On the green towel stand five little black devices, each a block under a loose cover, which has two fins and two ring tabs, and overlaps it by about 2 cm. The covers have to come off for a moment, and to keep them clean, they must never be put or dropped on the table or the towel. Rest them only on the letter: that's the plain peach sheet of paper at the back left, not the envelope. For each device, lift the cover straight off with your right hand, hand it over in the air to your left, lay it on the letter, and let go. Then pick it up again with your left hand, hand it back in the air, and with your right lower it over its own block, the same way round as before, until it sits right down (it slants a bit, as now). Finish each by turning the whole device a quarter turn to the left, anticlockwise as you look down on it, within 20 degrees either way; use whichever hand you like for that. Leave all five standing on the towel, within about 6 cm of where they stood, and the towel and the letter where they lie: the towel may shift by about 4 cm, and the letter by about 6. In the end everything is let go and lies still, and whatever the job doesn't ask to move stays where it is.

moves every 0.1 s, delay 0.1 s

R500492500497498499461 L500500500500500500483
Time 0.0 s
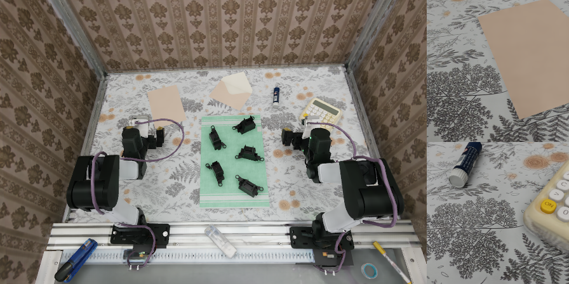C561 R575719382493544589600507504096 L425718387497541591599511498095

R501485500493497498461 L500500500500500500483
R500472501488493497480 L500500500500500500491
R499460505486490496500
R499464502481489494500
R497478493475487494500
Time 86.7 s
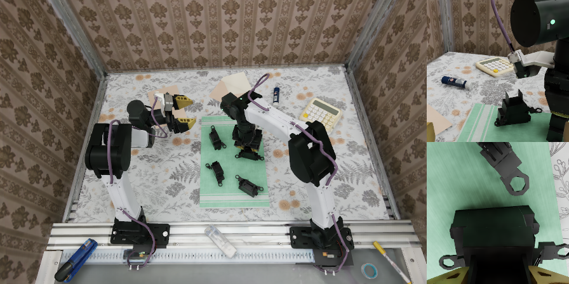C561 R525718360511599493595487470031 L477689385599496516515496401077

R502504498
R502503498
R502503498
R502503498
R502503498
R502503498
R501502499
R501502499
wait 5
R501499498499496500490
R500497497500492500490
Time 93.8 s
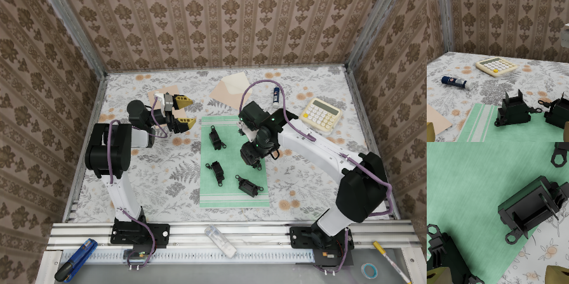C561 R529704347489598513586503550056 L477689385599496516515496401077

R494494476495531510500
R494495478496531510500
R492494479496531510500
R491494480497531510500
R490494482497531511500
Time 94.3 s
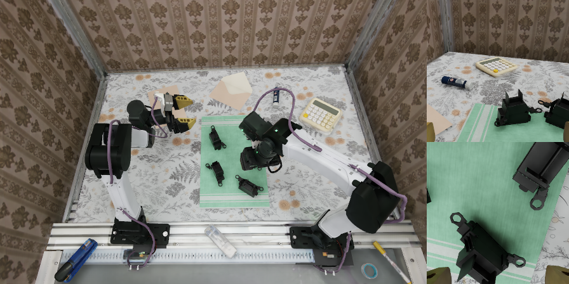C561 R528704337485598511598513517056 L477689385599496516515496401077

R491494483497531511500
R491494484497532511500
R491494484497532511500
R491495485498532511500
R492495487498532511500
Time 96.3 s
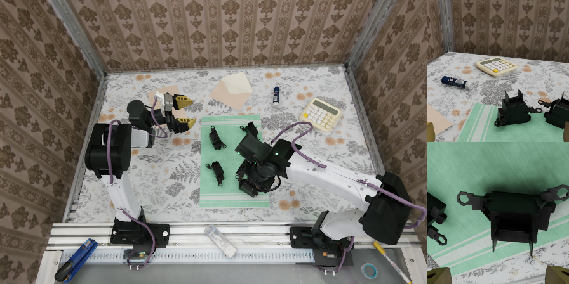C561 R523708325478597511581524447056 L477689385599496516515496401077

R501502502
R502502502
hold
hold
hold
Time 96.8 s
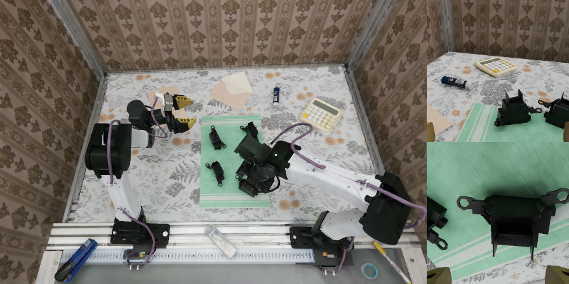C561 R523708325479597513581524446056 L477689385599496516515496401077

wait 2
R500508499498500498500
R500515499497500496500
R500514499497500496500
R500514499497500496500
R500511500497500496500
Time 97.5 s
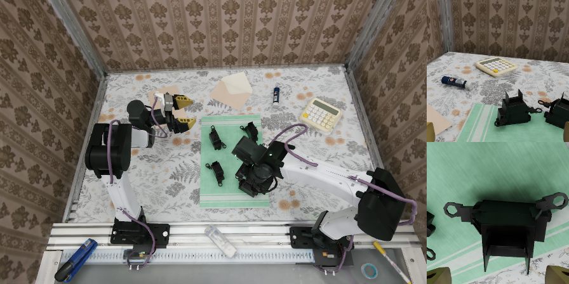C561 R524712325484598510581519445056 L477689385599496516515496401077

R500512500497500496500
R500511499497500496500
R500508500498500497500
R500506499498500497500
R500506499
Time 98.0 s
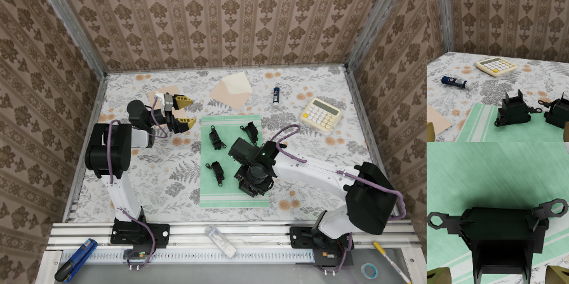C561 R524717325489599506582513445056 L477689385599496516515496401077

R500506500499501498500
R500505500
R501504500
R501502499
R501501498
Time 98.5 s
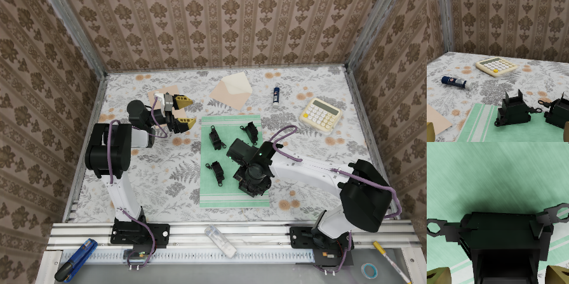C561 R523719326490599506582512444056 L477689385599496516515496401077

R501501498
R502501498
R502501499
R502501499
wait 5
R501500499499500499460
R501500499499500499460
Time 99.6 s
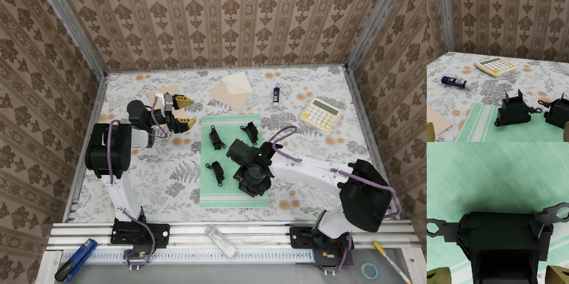C561 R523719325490599506582511444046 L477689385599496516515496401077

R501500499499500500464
R501500499499500500470
R501500499499500500470
R501500499499500500470
R501496500500500501490
R500492500501500502490
R499485500503499505490
R498478500505499507490
R498466501508499511490
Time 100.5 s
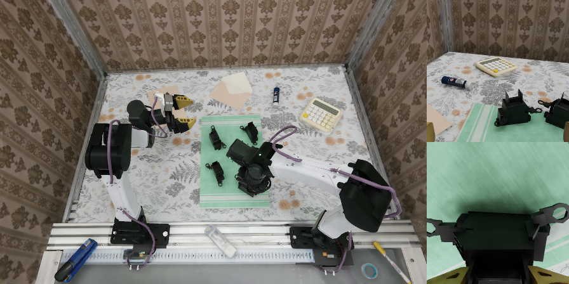C561 R523719325490599506582512444031 L477689385599496516515496401077

R497458501510499514490
R499452501512500517490
R500449500513500518490
R500461500510500514490
R500470500507498512490
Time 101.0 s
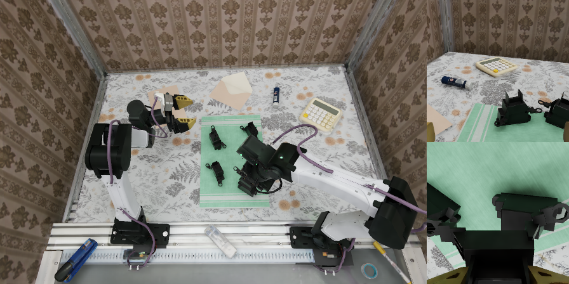C561 R523704326473594518578533447031 L477689385599496516515496401077

R500477502504496511490
R496475504505493516490
R493470507506489522490
R486469514508486526490
R476466523510483529490
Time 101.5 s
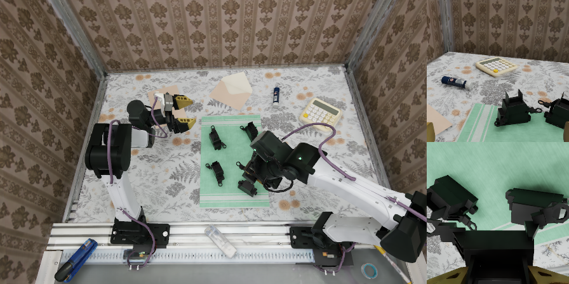C561 R525698327462590520574543449031 L477689385599496516515496401077

R467467533511482530490
R462467538512481530490
R464471534512483526490
R463469536513484526490
R462464540515484527490 L500499500
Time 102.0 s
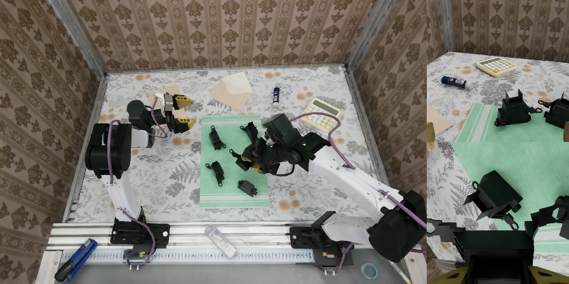C561 R520696337440578515567560456031 L477689385599496516515496401077

R462463544516485527490 L500498500
R462461548517485527490 L501496500
R461457549519485529490 L502495499
R463456549519486528490 L502493499501501499500
R465458549519486528490 L502491499
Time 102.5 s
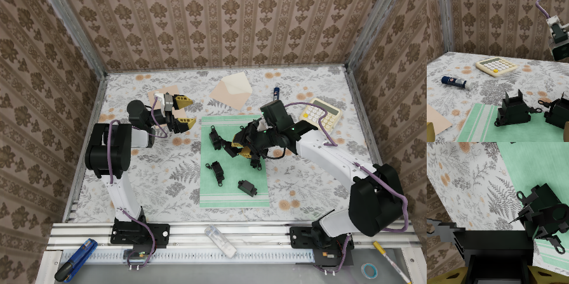C561 R511697350425566510558572462031 L477689385599496516515496401077

R465458548519486528490 L502489500
R467459547520487528490 L502488500502501498500
R468459546520487528490 L502486501503501497500
R470458546519487528490 L503485501504501497500
R472457544518487527490 L503487502503501497500
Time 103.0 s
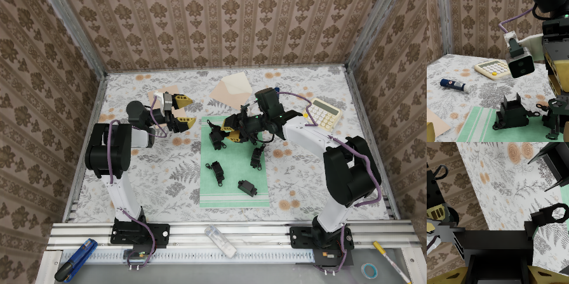C561 R501697366412547506544585470031 L477687384599495515515495401077

R474458543518486529490 L504489503500501497500
R476459539518486530490 L505491503497501496500
R482460528517488525490 L505494504497501497500
R487460521518487526490 L505497504494500497500
R489456517519486528490 L505498505492500497500
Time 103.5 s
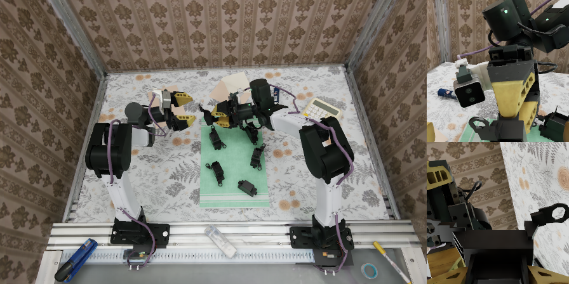C561 R492696382403522499522595477031 L477683384599492514513495401077

R492458514520486528490 L507499506492500497500
R497463507518487524490 L509500507494499497500
R501462499517490518490 L513500508499499497500
R503459496518493513490 L516501510503498497500
R504462496518495510490 L515501511504498497500
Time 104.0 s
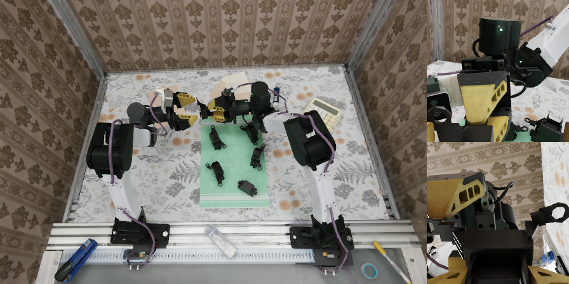C561 R488694387400500491502598481031 L480682383599491512511489401077

R504469498516496507490 L513501510505497498500
R503473498514497506490 L512501510506497498500
R503476499513497505490 L511501510507497498500
R503480499512498505490 L511501511506497498500
R503486499509499504490 L509502510505497498500
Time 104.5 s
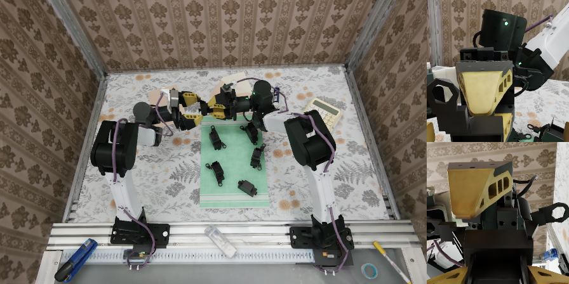C561 R488688387401496487497599489031 L484683384599489511510492401077

R502491499506500502490 L508501509505497498500
R500496499503500501490 L508501509506497498500
R499498500 L507501509505497498500
R499498500 L505501509504497499500
L503501508503497499500
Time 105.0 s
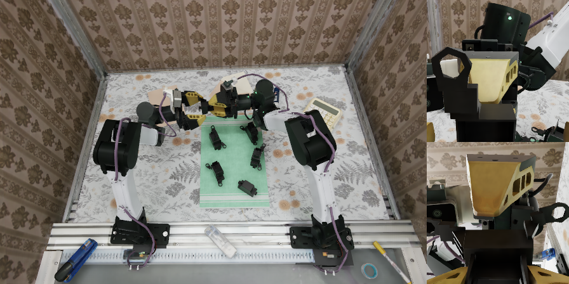C561 R489686386401494486495600495031 L487683384599488511511495401077

L503501508503497499500
L503501508502497499500
L503501508502497499500
L503502507
L502502505
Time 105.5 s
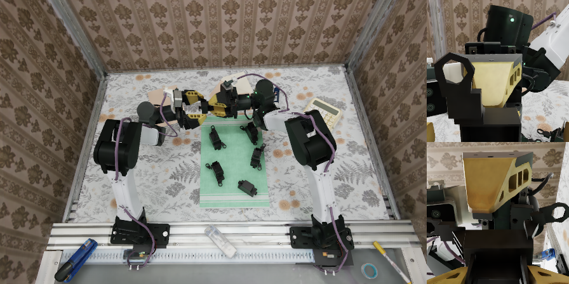C561 R489686386401494486495600495031 L487682385598487512512498401077

L501502503
hold
hold
hold
hold
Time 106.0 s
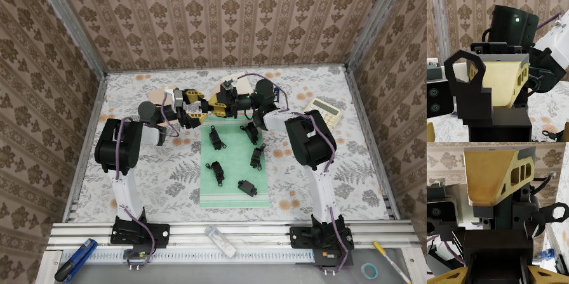C561 R489686386401494486495600496031 L487683386598487514514499401077

hold
hold
hold
L500500500500501500460
L500500500500501500460
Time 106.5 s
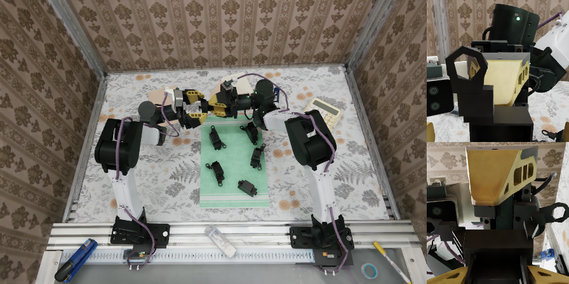C561 R489686386401494486495600496031 L487683386598487514514498401068

L500500499500501500460
L499500498500501500462
L499499499500500500470
L499499499500500500470
L499499499500500500470
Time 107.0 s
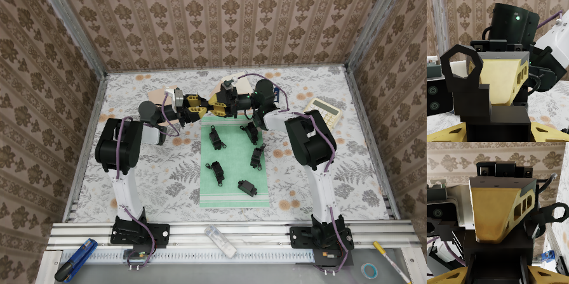C561 R489686387401494487495600496031 L488683387598487513513498401030

R501499499500499500540
R501499499500499500540
R500499499500499500540
R500500499500499500510
hold
hold
